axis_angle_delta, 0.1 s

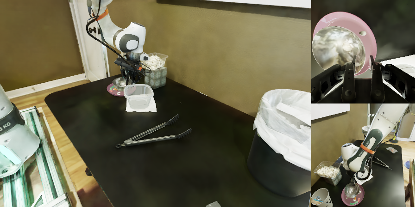R 564 247 65, -11 14 -98, 49 -85 -18, 32. Camera 120 -488 500, 56 61 -56, 76 -65 6

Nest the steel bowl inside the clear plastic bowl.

position: 0.5 0.5 -0.3; rotation: 0.65 -0.76 -0.02 1.5; gripper: 2.9
